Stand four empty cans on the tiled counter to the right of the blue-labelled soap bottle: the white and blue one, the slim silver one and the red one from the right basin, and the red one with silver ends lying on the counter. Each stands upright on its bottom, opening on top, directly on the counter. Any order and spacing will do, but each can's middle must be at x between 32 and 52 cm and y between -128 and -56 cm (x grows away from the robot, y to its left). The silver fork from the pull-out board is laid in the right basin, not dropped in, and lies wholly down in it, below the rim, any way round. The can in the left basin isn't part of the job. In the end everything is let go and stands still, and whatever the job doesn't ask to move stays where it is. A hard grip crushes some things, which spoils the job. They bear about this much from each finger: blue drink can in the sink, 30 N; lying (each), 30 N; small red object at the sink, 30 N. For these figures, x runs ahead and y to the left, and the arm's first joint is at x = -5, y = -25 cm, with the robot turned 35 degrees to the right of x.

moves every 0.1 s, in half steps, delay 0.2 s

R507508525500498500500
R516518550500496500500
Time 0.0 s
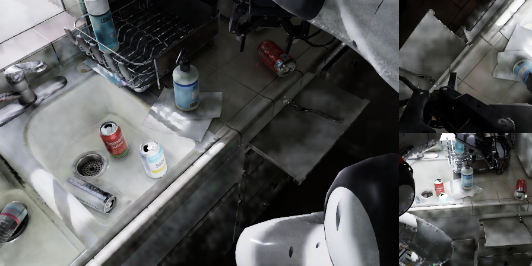C551 R530613399494600505400493503088e548552280

R523524573499490499500
R524522571500484497500
R520516567500484497500
R521518563500484497500
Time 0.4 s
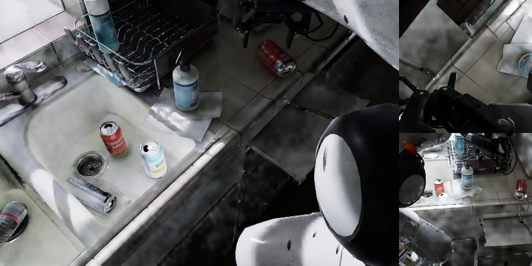C551 R533618411494600504400494496088e547550289

R523520567499484499500
R521520568500484497500
R513510542499490499500
R512510541499490499500
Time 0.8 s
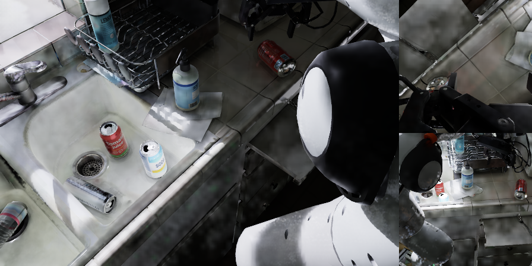C551 R538622424495600502401496484088e546549302

R516512550500486497500
R523522570500484497500
R513516548499490499500
R513510542500492500500
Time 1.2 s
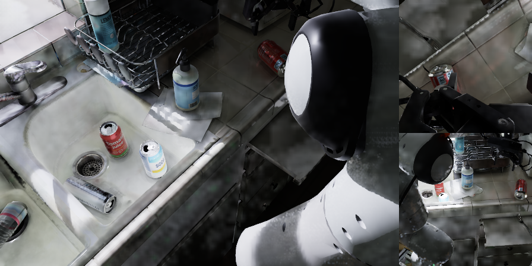C551 R541627436497600501403497475088e545550314

R518510546500486500500
R524524568500484497500
R515520549499490499500
R512510543500490500500
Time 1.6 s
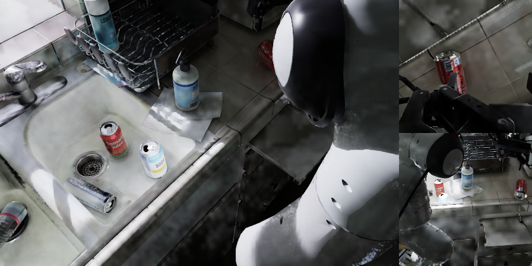C551 R545630445498600501406498467088e544552323

R516510545500486500500
R522522561499486499500
R515522546499492499500
R508506532500494500500
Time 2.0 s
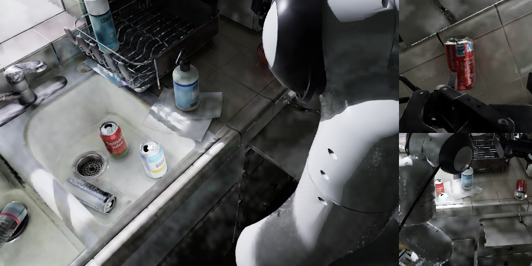C551 R548634455499600500409499459088e543555333

R508502524
R511510529500496500500
R510514528
R506504520500496500500
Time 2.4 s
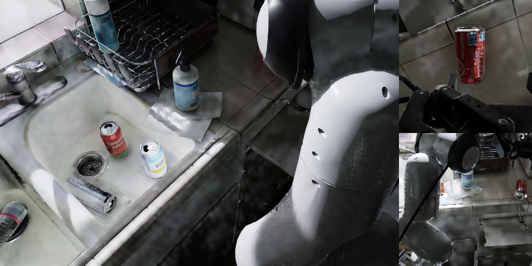C551 R550636461499600500410499455088e543558341

R505502515
R505504513
R505506515500498500500
R506504514
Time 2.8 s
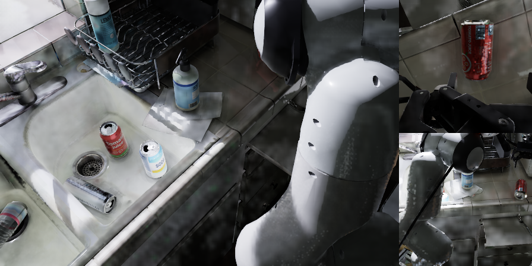C551 R551637464499600500411500454088e543560345

R505502513
R502500507
hold
hold
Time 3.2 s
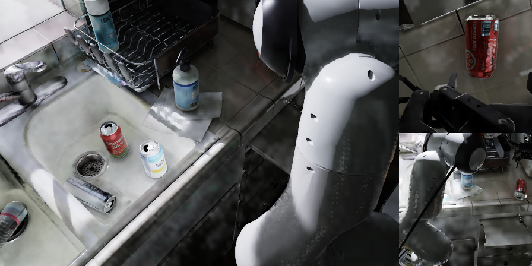C551 R551638467500600500412500453088e543562347

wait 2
R500526497493498496500
R501552493488498492500
R501574499487498491500
R500570500490498493500
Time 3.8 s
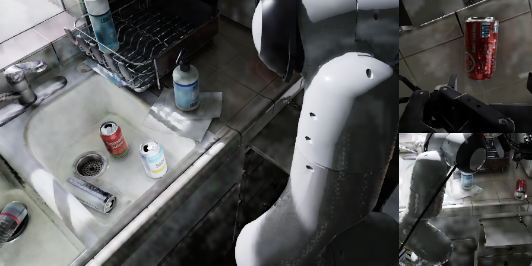C551 R551643465502600496412499452088e543563349

R503560497490500493500
R503562497494500495500
R500568500
R501554501
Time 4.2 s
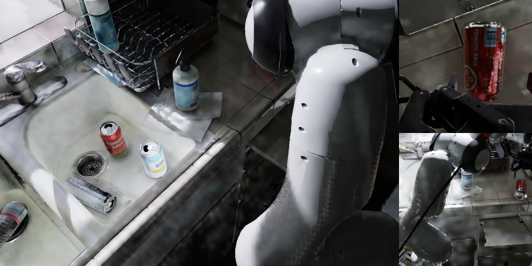C551 R551657465506599488412499452088e542567355

R503546500
R501544499
R501544499
R501534501
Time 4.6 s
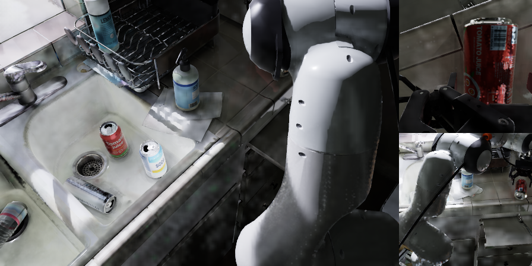C551 R552668464506599488413500452088e541569357

R500512503500500500477
R499504501500500500477
R499504501500500500480
R500502500500500500490
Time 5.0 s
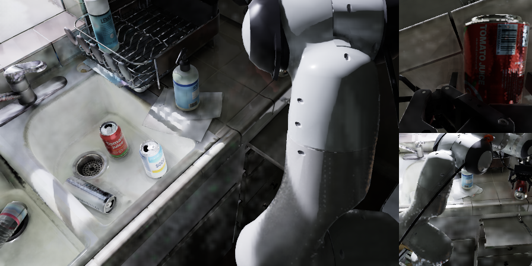C551 R552672464506599488413500451074e541570358

R500486500
R500472500
R503466503503500503500
R506472508507498507500
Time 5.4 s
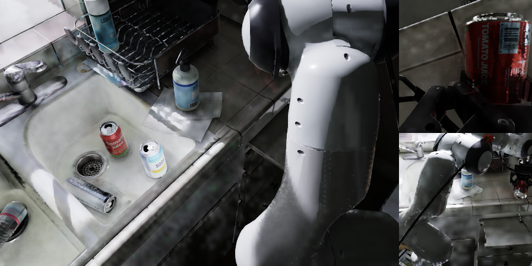C551 R552669465506599489413500452064e542569357

R509482511518496513500
R506482511523496519500
R505480507528496523500
R505482510528496523500
